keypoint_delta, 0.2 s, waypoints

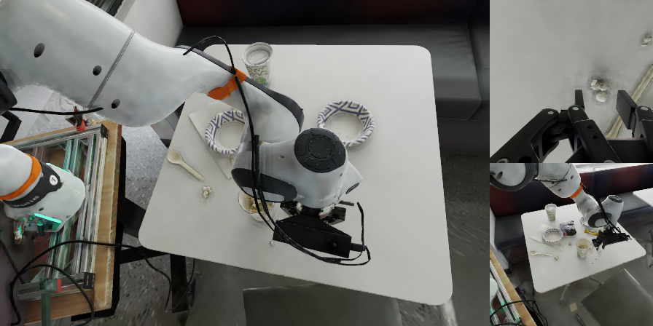R 41 696 196, 0 100 0, -96 0 27, 39. Camera 733, -15 88 46, 99 17 0

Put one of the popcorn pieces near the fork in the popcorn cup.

R498498501503501498494500501
